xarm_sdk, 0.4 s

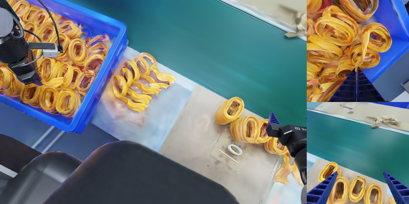R 432 -311 213, 76 23 -60, 30 -95 1, 103. L 202 446 147, -17 -19 -97, -64 -72 26, 4. Camera 143 -3 870, 22 11 -97, 44 -90 0
right.set_servo_cartesian([432.2, -310.8, 213.1, 178.8, -52.9, 18.5])
right.set_gripper_position(850)
left.set_servo_cartesian([201.5, 446.5, 147.1, 165.2, 0.0, -41.5])
left.set_gripper_position(37)

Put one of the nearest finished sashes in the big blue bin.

left.set_servo_cartesian([199.8, 451.7, 133.7, 165.1, 0.1, -41.6])
left.set_gripper_position(0)
